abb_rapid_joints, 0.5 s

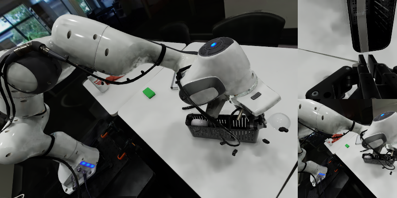R joints -32 48 -14 -89 10 154 24, 551 -551 136, 17 -26 -95, 95 29 9, 12. Camera 223 -635 647, 29 72 -63, 66 -63 -42
MoveAbsJ [-32.4,48.0,-14.1,-89.1,10.2,153.6,23.7], vmax, fine, tool0;
g_MoveTo 12.1;

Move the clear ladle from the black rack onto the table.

MoveAbsJ [-32.1,41.7,-16.0,-85.5,9.0,143.7,23.6], vmax, fine, tool0;
g_MoveTo 0.0;
